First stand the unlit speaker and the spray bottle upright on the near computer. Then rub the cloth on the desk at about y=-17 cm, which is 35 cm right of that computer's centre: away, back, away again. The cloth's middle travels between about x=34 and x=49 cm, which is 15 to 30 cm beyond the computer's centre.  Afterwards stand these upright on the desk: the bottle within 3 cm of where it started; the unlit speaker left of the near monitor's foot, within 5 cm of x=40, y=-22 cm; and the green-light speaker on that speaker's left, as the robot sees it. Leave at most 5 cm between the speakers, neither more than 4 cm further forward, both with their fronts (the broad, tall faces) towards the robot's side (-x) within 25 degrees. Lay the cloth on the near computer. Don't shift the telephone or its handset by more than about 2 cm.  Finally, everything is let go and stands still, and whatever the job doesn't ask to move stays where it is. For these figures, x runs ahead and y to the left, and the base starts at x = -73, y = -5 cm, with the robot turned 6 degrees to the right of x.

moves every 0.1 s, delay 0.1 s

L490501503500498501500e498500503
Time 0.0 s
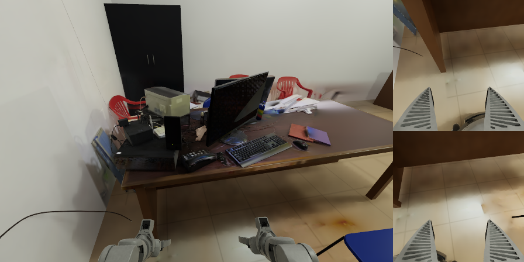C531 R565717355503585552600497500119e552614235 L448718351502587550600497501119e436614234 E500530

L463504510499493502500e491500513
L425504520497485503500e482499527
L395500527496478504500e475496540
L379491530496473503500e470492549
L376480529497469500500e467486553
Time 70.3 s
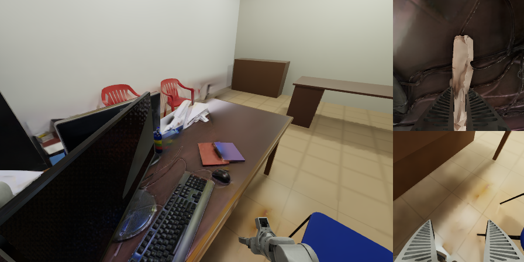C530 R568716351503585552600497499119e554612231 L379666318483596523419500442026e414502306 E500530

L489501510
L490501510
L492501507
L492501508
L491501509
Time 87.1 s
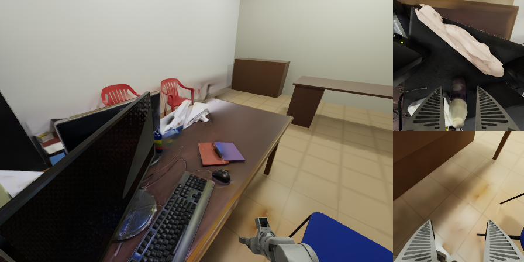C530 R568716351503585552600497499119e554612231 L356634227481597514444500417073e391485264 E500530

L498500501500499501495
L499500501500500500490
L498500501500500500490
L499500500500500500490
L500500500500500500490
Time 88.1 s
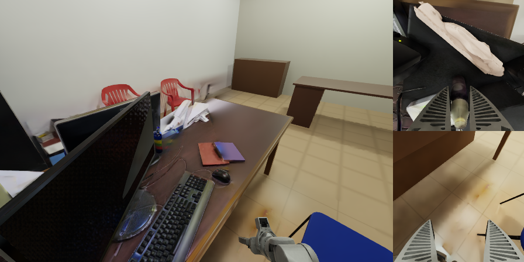C530 R568716351503585552600497499119e554612231 L355634227480597513444500417042e391485264 E500530

L500500500500500500495
L500500500500500500495
L500494501500500500495
L500488501500500500505
L500488499
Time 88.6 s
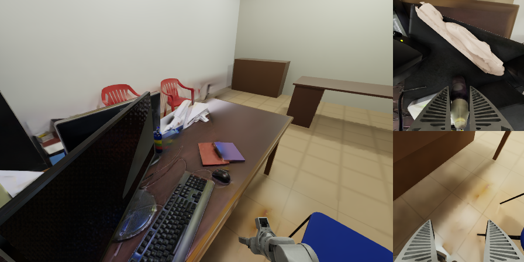C530 R568716351503585552600497499119e554612231 L355634228480597514444500417042e392485265 E500530

L500493498
L501498498
L501499498
hold
hold
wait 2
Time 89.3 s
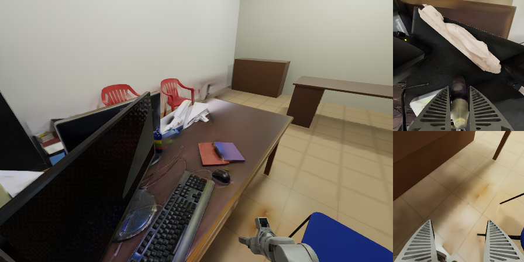C530 R568716351503585552600497499119e554612231 L355631227480597513444500417042e394482266 E500530

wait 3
L501495502e503497502
L503479505500501497500e513489510
L506460511500503493500e525481521
L506446515499503492500e536477528
L508441518498502493500e541479531
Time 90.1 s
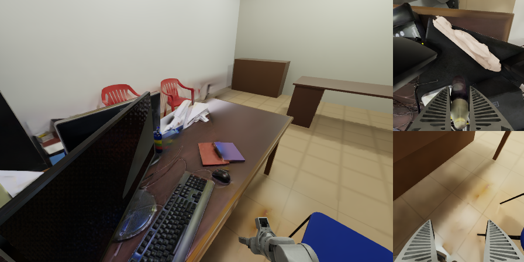C530 R568716351503585552600497499119e554612231 L358620230488598514443505418042e400478271 E500530

L509446519499501495500e539484528
L505463514499500497500e527491519
L500484506e512497509
L499496502
hold
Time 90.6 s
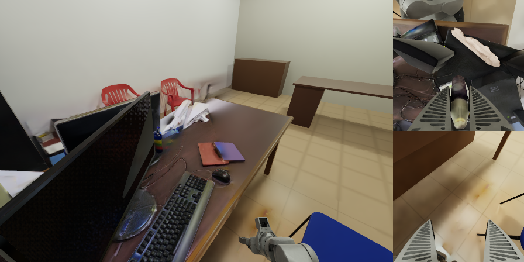C530 R568716351503585552600497499119e554612231 L362602236495599513443508418042e413472280 E500530

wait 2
L491498506499502501500e502502505
L470492522497505504500e507508518
L447485549495508507500e515517534
L440484580494512507500e521527546
L450492610495515506500e526535551
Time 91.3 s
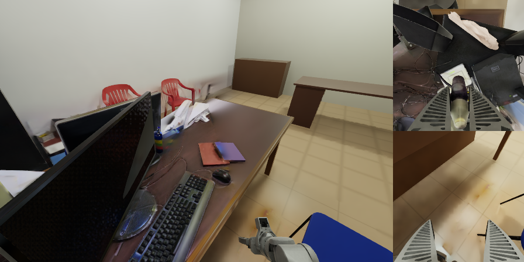C530 R568716351503585552600497499119e554612231 L348599252491599510435501424042e417477289 E500530

L473507627498516503500e528541549
L501520627499515500500e527542542
L519526604500512497500e523536532
L519520565500507497500e515524519
L508509525e506511508
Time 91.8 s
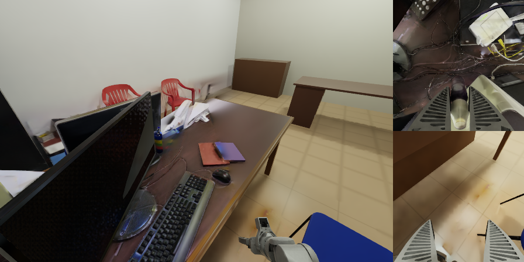C530 R568716351503585552600497499119e554612231 L345606310493599511419501442042e429494309 E500530

L501502505
hold
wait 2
L499504504500501500500e500502501
L497515513499504501500e497509504
L495531524497508501500e492519506
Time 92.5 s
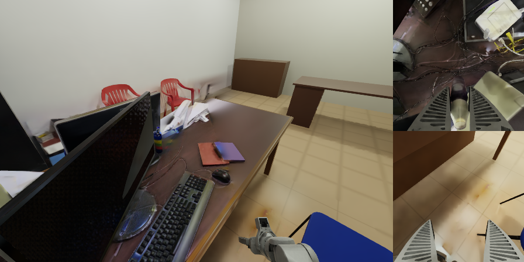C530 R568716351503585552600497499119e554612231 L346609315494599510417501444042e429498311 E500530

L493544535497512501500e487529508
L494554543498513501500e483536508
L496561549499513501500e482541506
L497562554502512501500e480544504
L498558553504509501500e481544501
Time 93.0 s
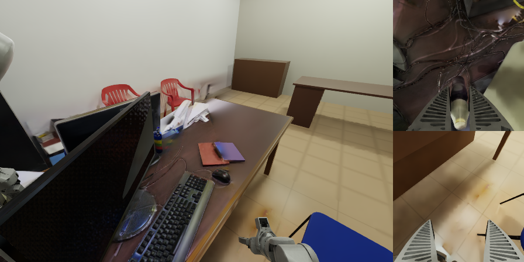C530 R568716351503585552600497499119e554612231 L346633338495599510407499463042e424512314 E500530

L497550551506507502500e482541499
L494540546506504502500e484537496
L491530539507502502500e485531495
L489520526505501502500e489523495
L491511515503500502500e493514497
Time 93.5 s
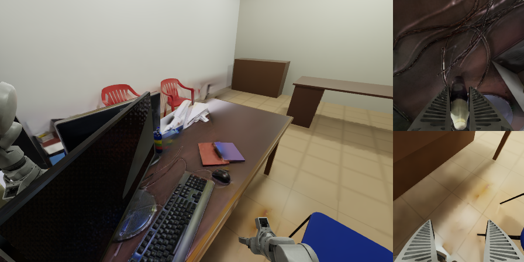C530 R568716351503585552600497499119e554612231 L347653363495598522404501473041e417529314 E500530

L493504503e497505499
L496502499
L498501500
L498500500
hold
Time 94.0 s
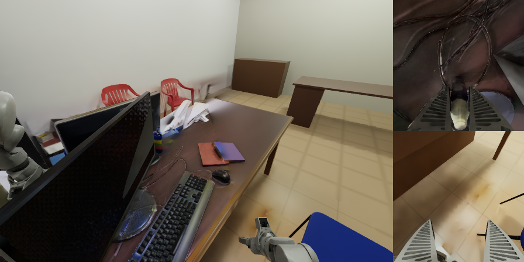C530 R568716351503585552600497499119e554612231 L345655366494597523404500473041e415533313 E500530

hold
L499501500
L499502500
L499503500
L500503500
L500503500
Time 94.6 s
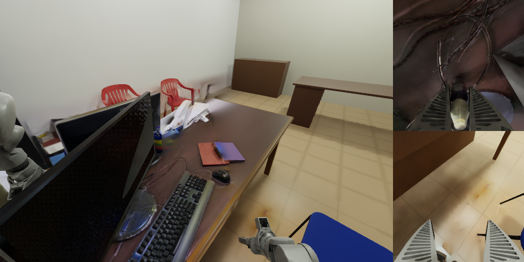C530 R568716351503585552600497499119e554612231 L345656365493597523404500472041e415534313 E500530

L500503500
L500503500
L500503500
L500503500
L499503500
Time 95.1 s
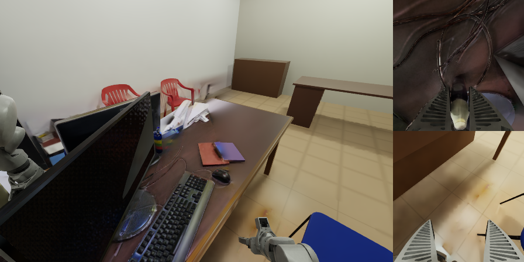C530 R568716351503585552600497499119e554612231 L345657366493597523404500472041e415535313 E500530

L499502500500500500540
L500501499500500500540
L501501500500500500540
L501500501501500500533
L500500502501501500523
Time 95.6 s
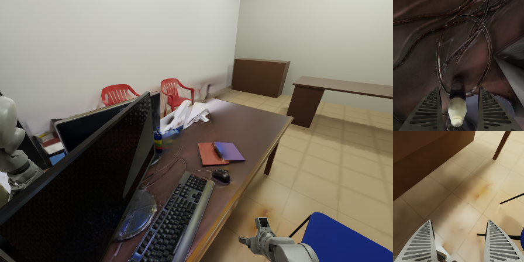C530 R568716351503585552600497499119e554612231 L344658365493597523404500472085e415535312 E500530

L500499501500501500510
L500500500
L500501498
L501501498
hold
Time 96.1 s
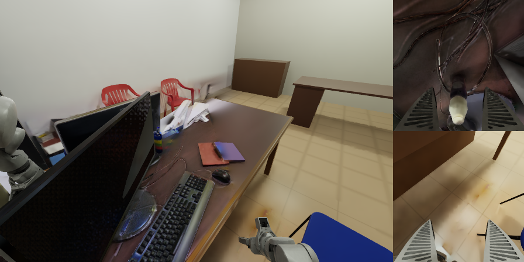C530 R568716351503585552600497499119e554612231 L345658366493597523404500473107e415535312 E500530

hold
L499499502
L499499502
hold
L500501498
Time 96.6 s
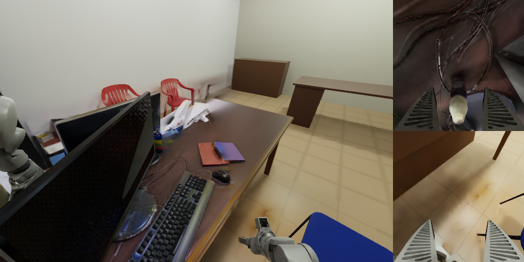C530 R568716351503585552600497499119e554612231 L344657366493597524404500473107e415535313 E500530

L500501498
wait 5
L500498499500501501500e501496501
L500492497498506502500e505489503
L501481497497513504500e509479505
L503470493496519505500e514468506
L509461487495523504500e518459506
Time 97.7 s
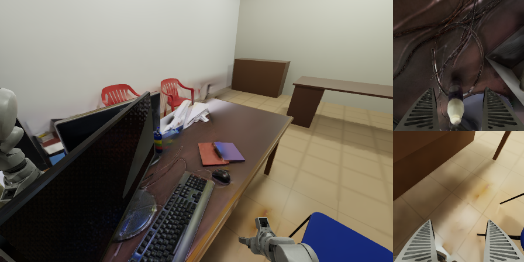C530 R568716351503585552600497499119e554612231 L344654361492598519401495485107e417529313 E500530

L514454479494525503500e521453504
L519449469492526501500e523450500
L525446460491525498500e523449496
L530446452491522496500e523450492
L533450449492518495500e522453490
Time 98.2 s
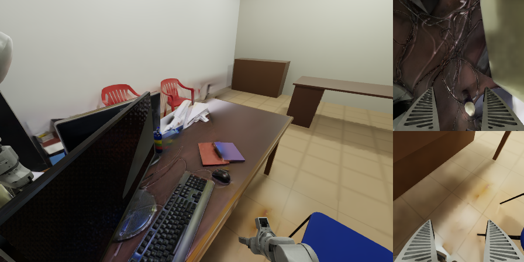C530 R568716351503585552600497499119e554612231 L350631340496600505404494529107e426508314 E500530

L533457453494515494500e519460489
L529467463496511494500e514470490
L520479479498507496500e509481493
L509491495500503498500e505492497
L503497502
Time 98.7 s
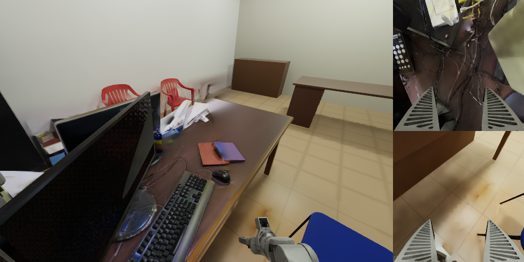C530 R568716351503585552600497499119e554612231 L362616319504600494412506547108e433493309 E500530

L501499503
L501499503
L501499503
L500499503
L500499503
L500500503
hold
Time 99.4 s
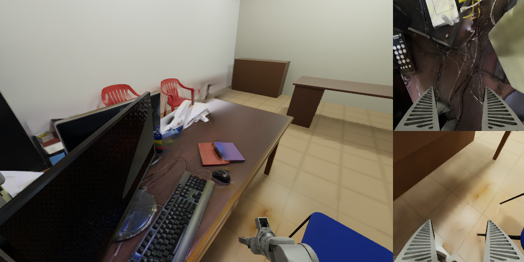C530 R568716351503585552600497499119e554612231 L363615319504600495412506547108e433492309 E500530

hold
hold
L496495496e500496498
L485481483501499502500e496487492
L471463463501498504500e491475482
L466451446502497504500e487465472
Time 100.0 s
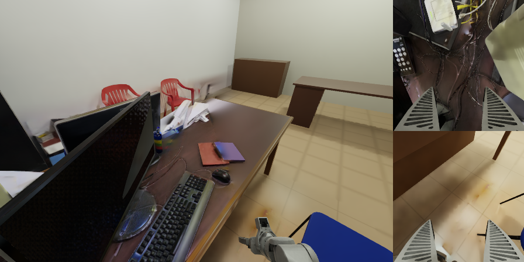C530 R568716351503585552600497499119e554612231 L358610314502600495411504546108e432489306 E500530

L470448431503496503500e484460463
L482452420504495501500e483458455
L497461415505494498500e483459448
L513473416506494495500e483464445
L525486426507495493500e484471446
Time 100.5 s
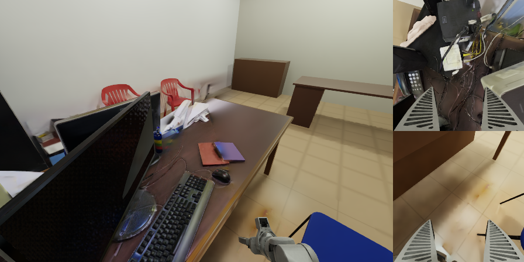C530 R568716351503585552600497499119e554612231 L347586274500600499408500538108e424471287 E500530

L531495441507496492500e487478451
L529501458506496493500e491485460
L521502476504498495500e495491475
L511502492502500498500e498496489
L504501498
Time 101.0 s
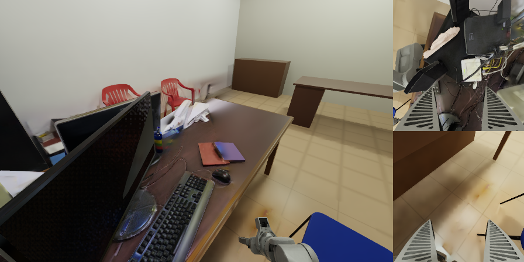C530 R568716351503585552600497499119e554612231 L359583250510599507406507533108e419462268 E500530

hold
hold
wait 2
L494498495501499501500e498499495
L481493485503498504500e493497483
L467487470505498508500e488495467
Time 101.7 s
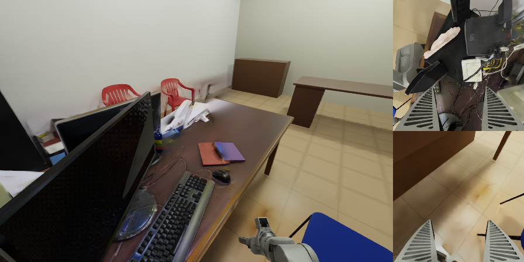C530 R568716351503585552600497499119e554612231 L357583248508599509405505532108e418462265 E500530

L458485453507497511500e484496452
L457487437508495512500e481499441
L465494425508495511500e479505434
L477504419507495509500e480511432
L491515419505496507500e482517434
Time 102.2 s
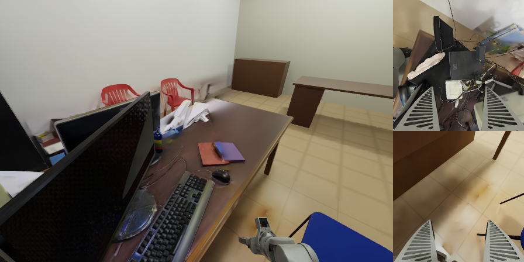C530 R568716351503585552600497499119e554612231 L339576215488598518404484524108e410462240 E500530

L503522427504497504500e485520441
L511525440503497501500e488522450
L513524456e491519463
L509517476e494513478
L503508493e497507490
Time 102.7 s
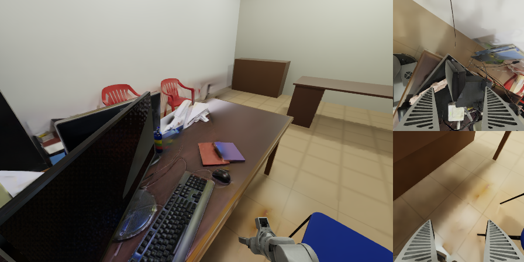C530 R568716351503585552600497499119e554612231 L342586182482596521404479518108e404470216 E500530

L500502499
hold
hold
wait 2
L500506501
L498512503
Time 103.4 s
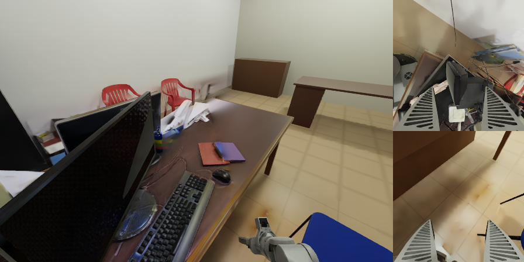C530 R568716351503585552600497499119e554612231 L342587181482596521404478518108e403471214 E500530

L497515504
L497516504
L498511503
L498511503
L497513504
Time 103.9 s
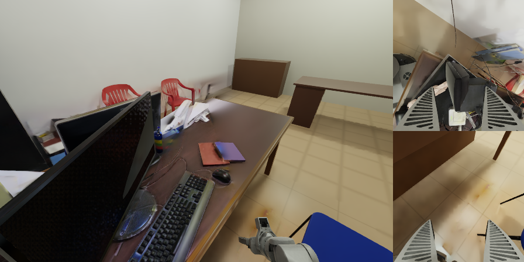C530 R568716351503585552600497499119e554612231 L341593183483596521404479518108e401473214 E500530

L497515505
L497516504
L497511503
L497511503
L497513503
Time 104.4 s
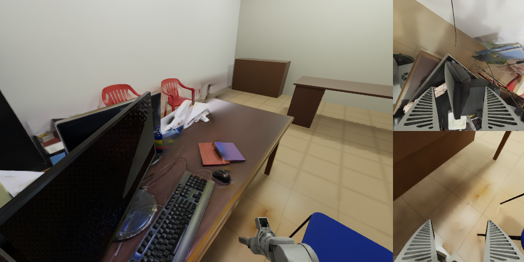C530 R568716351503585552600497499119e554612231 L340599184483596521404479518108e399475214 E500530

L497515504
L497514504
L498511503
L498510503
L497510503
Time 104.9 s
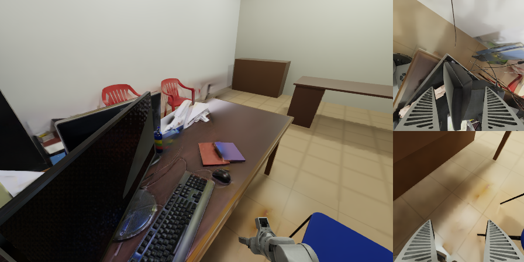C530 R568716351503585552600497499119e554612231 L339604185483596521404479518108e397477214 E500530

L498510503
L498509503
L498508503
L498507502
L498507502
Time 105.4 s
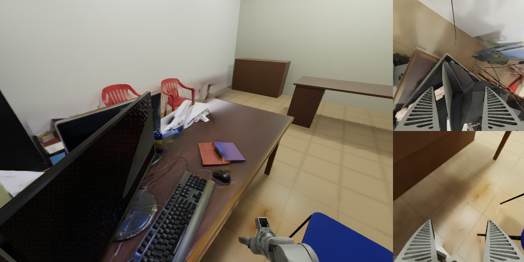C530 R568716351503585552600497499119e554612231 L338609186483596521404479518108e396479214 E500530

L498506502
L498505502
L499504501
L499503501500500500494
L499502501500500500494
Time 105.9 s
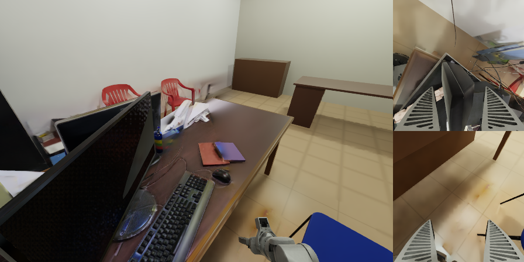C530 R568716351503585552600497499119e554612231 L338611187483596521404479518107e395480214 E500530

L499501500500500500488
L499500500500500500488
L499500500500500500488
L499500500500500500488
L499500500500500500488
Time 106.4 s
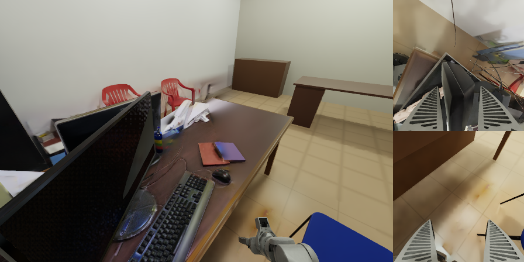C530 R568716351503585552600497499119e554612231 L338611187483596521404479518084e395480214 E500530

L500500500500500500488
L500500500500500500488
L500500500500500500488
L500500500500500500488
L500500500500500500494
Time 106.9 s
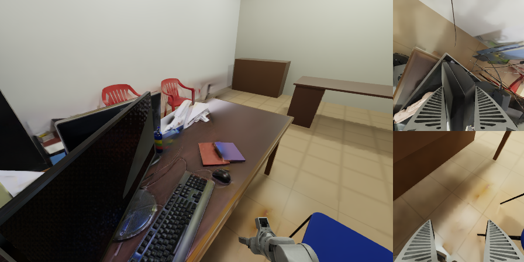C530 R568716351503585552600497499119e554612231 L338611187483596521404479518066e395480214 E500530

L500500500500500500494
L500494500500500500494
L500488500500500500504
L499487500
L499492501
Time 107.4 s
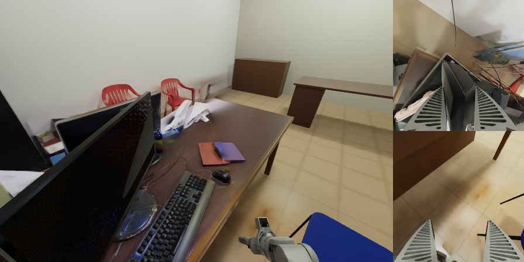C530 R568716351503585552600497499119e554612231 L338609187483596521404479518066e395479214 E500530

L499496501
L499497501
L500498501
hold
hold
hold
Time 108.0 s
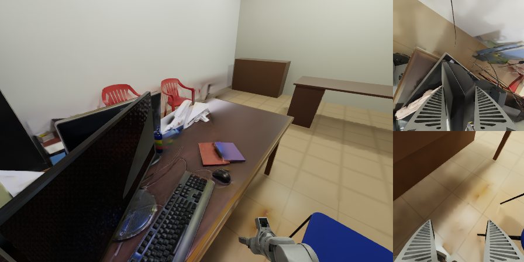C530 R568716351503585552600497499119e554612231 L338608187483596521404479518066e397477216 E500530

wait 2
L501493498499498500500e504494502
L507477496496493498500e516477513
L516459497492488496500e529461528
L526449502490486495500e539454540
L531452508490488494500e540460543
L525467507493492495500e529475532
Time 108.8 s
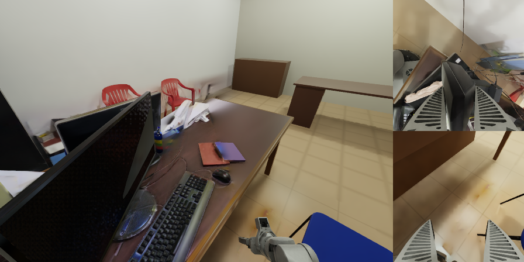C530 R568716351503585552600497499119e554612231 L344595189486598512401485507066e406466224 E500530

L511485501496496498500e514489515
L503496498
hold
hold
hold
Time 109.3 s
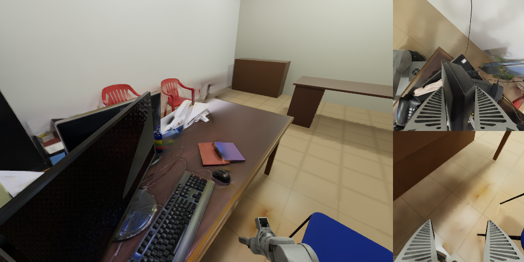C530 R568716351503585552600497499119e554612231 L350587191489599505401489500066e414459233 E500530

L498496511501501501500e504498505
L493485544503506503500e513492518
L491473585506512504500e526486536
L500466614507517505500e537485551
L516470625505520503500e546489561
L534480621502521501500e550496564
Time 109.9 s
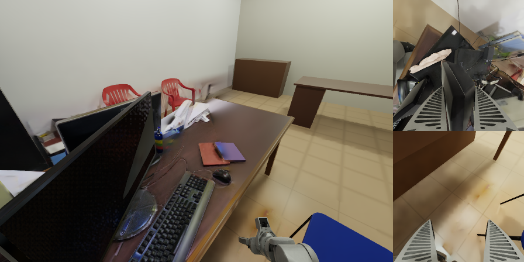C530 R568716351503585552600497499119e554612231 L349577230486598517403483518066e424455247 E500530

L546494601500520499500e548503559
L547504573498516498500e540508547
L533506541497510498500e526507530
L514502514498504499500e511504513
L503500502
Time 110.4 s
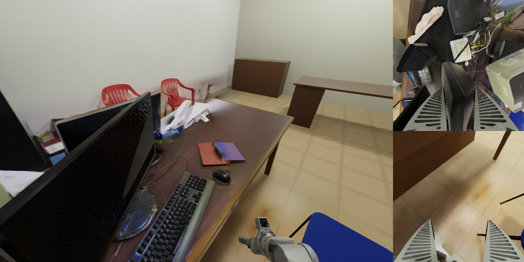C530 R568716351503585552600497499119e554612231 L367575269493598519411486543066e443456270 E500530

hold
hold
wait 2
L498502507e499501503
L494511523500502502500e497506513
L491524542500505503500e496513526
